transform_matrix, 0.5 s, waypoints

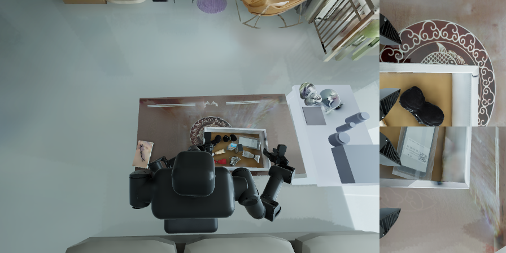R 274 -619 110, 64 -3 -76, -4 -100 1, 63. L 321 -122 110, 42 -2 -91, -5 -100 0, 64. Camera 7 22 1412, 34 -2 -94, -2 -100 1
right matrix: 0.763 -0.043 0.645 0.274 -0.029 -0.999 -0.032 -0.619 0.646 0.005 -0.764 0.110; gripper: 0.063
left matrix: 0.904 -0.047 0.424 0.321 -0.041 -0.999 -0.024 -0.122 0.425 0.004 -0.905 0.110; gripper: 0.064

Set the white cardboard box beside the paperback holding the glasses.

right matrix: 0.765 -0.045 0.643 0.274 -0.037 -0.999 -0.026 -0.616 0.643 -0.003 -0.766 0.081; gripper: 0.064
left matrix: 0.903 -0.049 0.426 0.321 -0.044 -0.999 -0.022 -0.120 0.427 0.001 -0.904 0.084; gripper: 0.063
